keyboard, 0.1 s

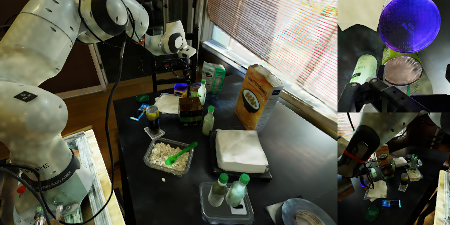R 115 518 909, 29 96 -1, 2 0 100, 87. Camera 629, -1 65 76, 100 1 0

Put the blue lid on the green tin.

> a2 f3 s3
